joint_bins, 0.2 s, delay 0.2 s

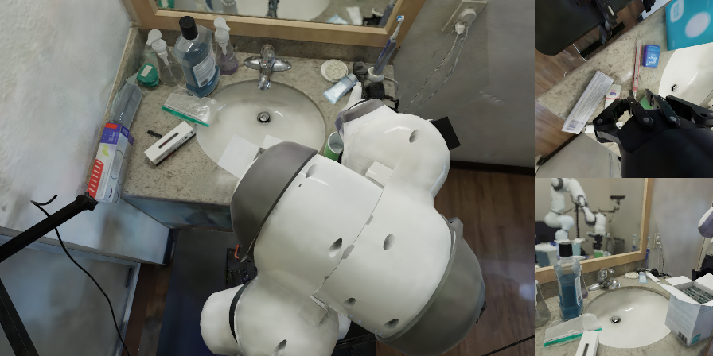R joints 10 3 -42 -149 34 145 -30, 374 -184 53, 11 28 -95, 51 81 29, 32. Camera 43 26 909, 33 1 -94, 8 -100 1

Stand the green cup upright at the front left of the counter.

126 133 145 134 109 130 145 246
